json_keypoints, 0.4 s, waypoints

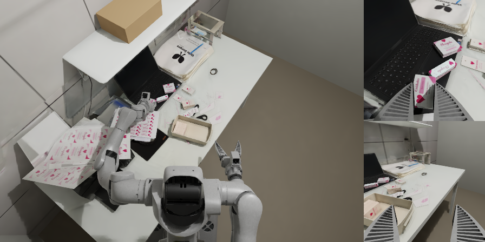R 335 -250 204, 92 2 -38, 2 -100 -1, 119. L 678 224 78, 66 -10 -74, -15 -99 0, 40. Camera -138 2 1374, 46 1 -89, 2 -100 0
{"right": {"points": [224.6, -252.8, 250.2, 334.1, -180.8, 204.8, 336.9, -319.7, 203.8]}, "left": {"points": [598.3, 235.9, 167.2, 673.6, 194.5, 78.2, 682.5, 254.1, 78.4]}}

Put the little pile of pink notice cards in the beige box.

{"left": {"points": [562.7, 111.7, 200.5, 627.2, 55.1, 114.1, 646.3, 92.1, 114.1]}}
